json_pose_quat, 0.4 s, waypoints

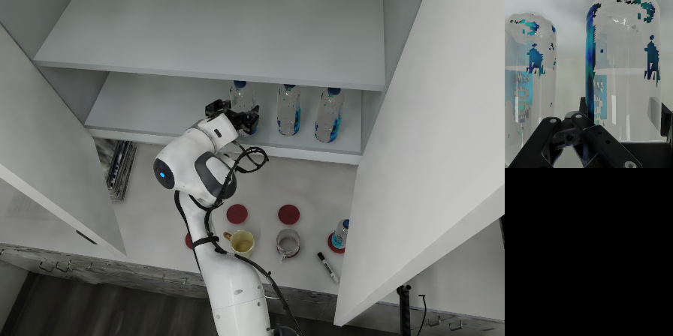R 777 95 656, 83 -44 -35, 47 89 -1, 65. Camera 148 -2 1408, 49 8 -87, 4 -100 -7
{"arm": {"position": [0.777, 0.095, 0.656], "rotation": [0.555, 0.195, 0.797, -0.140], "gripper": 0.065}}

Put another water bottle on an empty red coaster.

{"arm": {"position": [0.674, 0.104, 0.648], "rotation": [0.517, 0.154, 0.823, -0.177], "gripper": 0.025}}
